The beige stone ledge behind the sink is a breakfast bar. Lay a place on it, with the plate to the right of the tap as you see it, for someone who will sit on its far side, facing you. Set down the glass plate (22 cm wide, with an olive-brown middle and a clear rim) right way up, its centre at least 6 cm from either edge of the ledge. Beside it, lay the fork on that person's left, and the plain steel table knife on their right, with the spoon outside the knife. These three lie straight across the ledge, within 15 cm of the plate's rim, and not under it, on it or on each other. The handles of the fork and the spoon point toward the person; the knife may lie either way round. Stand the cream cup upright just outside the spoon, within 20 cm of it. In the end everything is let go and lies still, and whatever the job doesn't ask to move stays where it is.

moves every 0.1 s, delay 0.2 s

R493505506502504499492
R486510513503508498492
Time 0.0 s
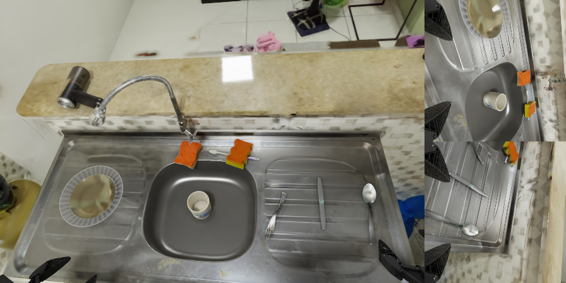C556 R585686295485556581598498519093e561680178 L390691284538559571589499454092e414670171

R470518520503509500467
R463521525502511500470e478501497
R452529531497511502460e489504515
R447532535493509503467
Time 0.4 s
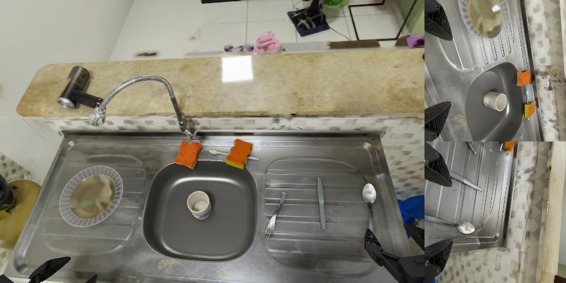C556 R578692304501552585600494502067e553682181 L390691284538559571589499454092e414670171

R448527538492506504475
R454524535491505504486
R471518528493504503494
R483515521494503502500
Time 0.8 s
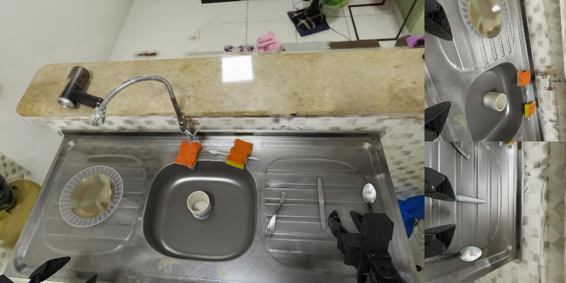C556 R560705317509563577599499490033e551684192 L390691284538559571589499454092e414670171

R495510510497502501500
R499502504
hold
hold
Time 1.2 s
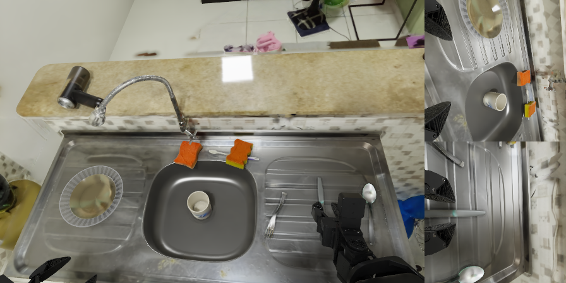C556 R555708322509566574599500487031e551684202 L390691284538559571589499454092e414670171

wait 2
R500508503
R500514507
R501523511
R501527514e517499504
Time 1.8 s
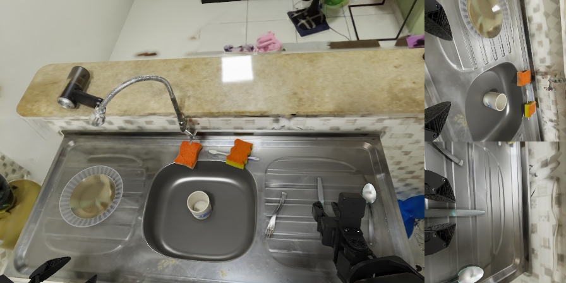C556 R556711324509566574599501487031e553684202 L390691284538559571589499454092e414670171

R501524512e520499505
R502518509
R500510506
R500506504
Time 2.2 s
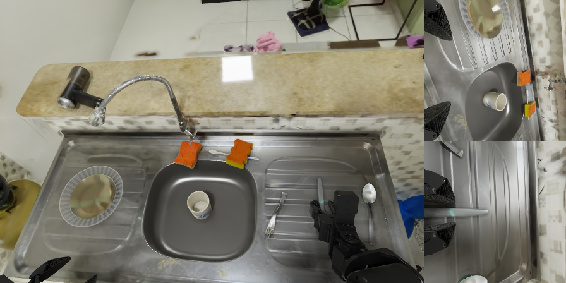C556 R556720329509567574599501487031e558684202 L390691284538559571589499454092e414670171

R500502503500500499470e516498503
R500501502500500499470e520497503
R501501500500500499479
R500501500500500500486
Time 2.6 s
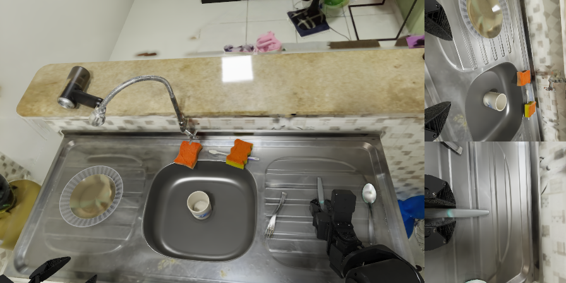C556 R556721330509567574599500487015e561683203 L390691284538559571589499454092e414670171

R499501500499500500486
R499501500499500500486
hold
hold
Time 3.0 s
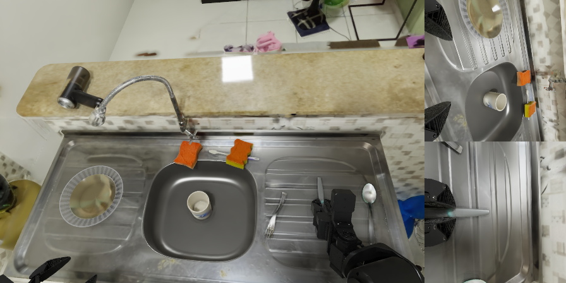C556 R556721330509567574599500487015e563683204 L390691284538559571589499454092e414670171

hold
R500491499
R500481499
R497460506510499498490
R495443512520498496490e523496484
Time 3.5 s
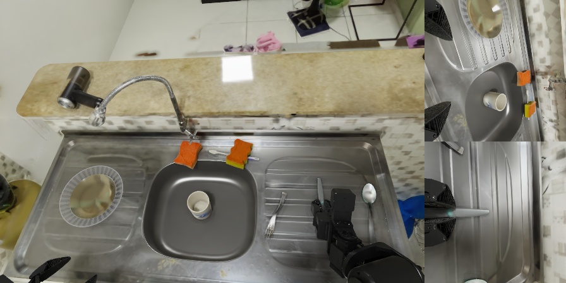C556 R556719328509568572599500488015e564683203 L390691284538559571589499454092e414670171

R484443517524496495490e529495483
R477445525526495494490
R469449533523495495490
R469456537519496495490
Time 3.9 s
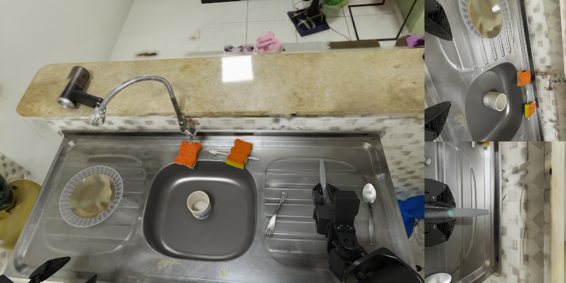C556 R552695338511539591599496490015e569682202 L390691284538559571589499454092e414670171

R469456545515497497490
R469459548510498498490
R470458551506499500490e487490559
R471458553504499501490e487484563
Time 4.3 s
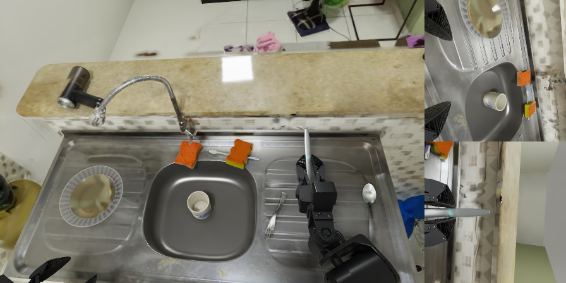C556 R541680354509520598599493492015e567680214 L390691284538559571589499454092e414670171

R472459555501499501490
R471461556498500501490
R471461557495501503490
R472463558492501504490e474448568
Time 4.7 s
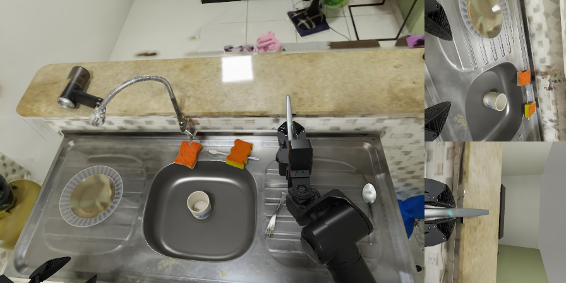C556 R530667376508520598600494493015e560672238 L390691284538559571589499454092e414670171

R477468552491502504490e490437564
R483472548491502502490
R488487533493501501490
R495498520496501500490
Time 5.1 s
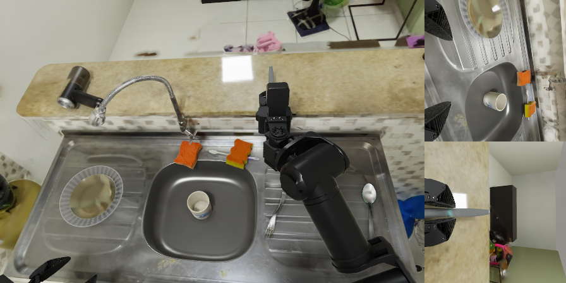C556 R520658396508535593600500492015e553654260 L390691284538559571589499454092e414670171

R499516511
R501523508
R500523505
R500519504e503497502
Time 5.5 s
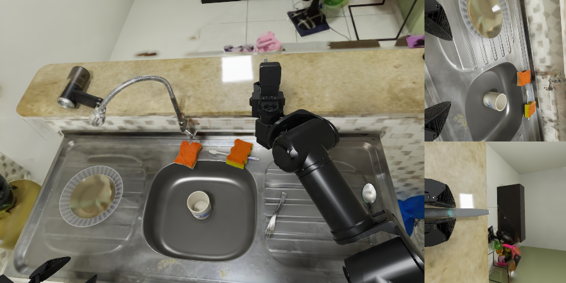C556 R519662403508538592600500491015e552643267 L390691284538559571589499454092e414670171

R500515501e505495502
R502509500
R501502500
hold
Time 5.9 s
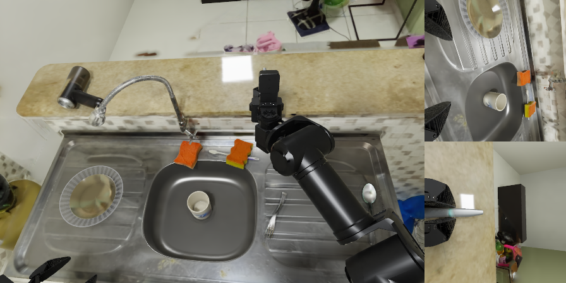C556 R519667404508538592600500491015e552642268 L390691284538559571589499454092e414670171

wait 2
R501500500500500500516
R501500500500500500516
R500491494500500500514
R498483489500500500506
